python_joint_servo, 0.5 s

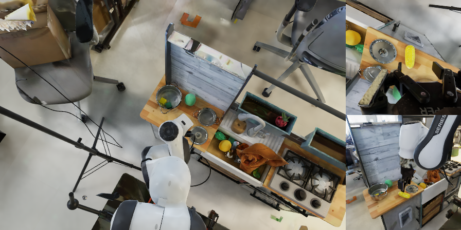R joints 15 47 2 -111 -25 169 14, 602 208 104, 20 1 -98, -43 90 -8, 73. Camera 381 98 1311, 23 14 -96, 50 -87 0
arm.servo_j([0.270, 0.828, 0.031, -1.940, -0.430, 2.949, 0.252])
arm.gripper.move(0.073)

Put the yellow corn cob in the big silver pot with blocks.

arm.servo_j([0.277, 0.844, 0.021, -1.917, -0.444, 2.957, 0.267])
